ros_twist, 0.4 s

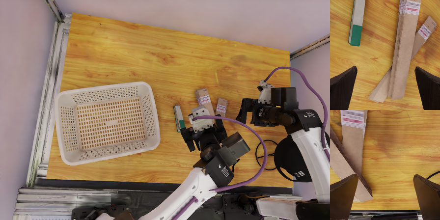R 358 -292 122, 22 -3 -97, -7 -100 1, 84. L 315 -69 167, 61 -7 -79, 34 -88 34, 84. Camera 302 198 827, 13 -19 -97, -2 -98 19

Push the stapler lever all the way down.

right_twist: {linear: {x: 0.000, y: 0.000, z: 0.000}, angular: {x: 0.00, y: 0.00, z: 0.00}}
right_gripper: {position: 0.085}
left_twist: {linear: {x: 0.002, y: 0.025, z: 0.015}, angular: {x: 0.01, y: 0.00, z: 0.03}}
left_gripper: {position: 0.085}
